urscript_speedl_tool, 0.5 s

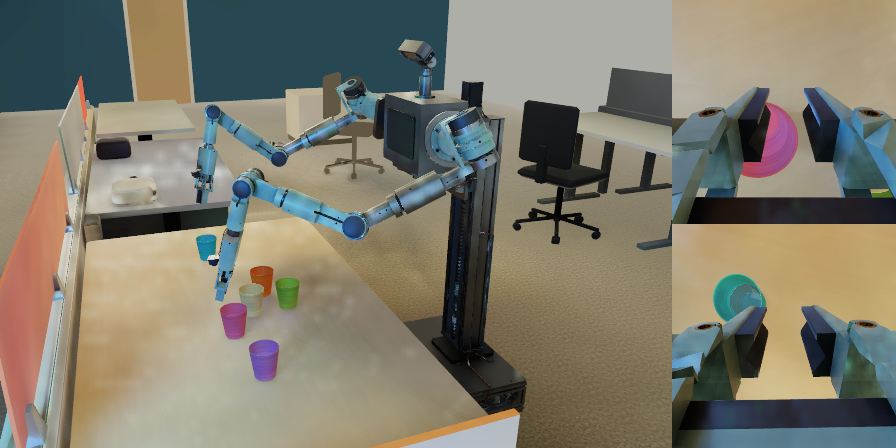R -506 680 2127, -15 96 -23, -59 10 80, 25. L -326 759 1515, -25 96 11, 4 -10 99, 24. Base. Head 0 51. Camera 884, 0 34 94, 100 0 0

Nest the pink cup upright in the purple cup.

speedl(in_tool([0.000, 0.000, 0.000, 0.00, 0.00, 0.00]), a=5) # right
rq_move(166) # right
speedl(in_tool([-0.109, -0.108, -0.080, 0.05, 0.04, -0.19]), a=5) # left
rq_move(98) # left
set_base([0.000, 0.000, -0.004])
set_head([0.00, 0.00])
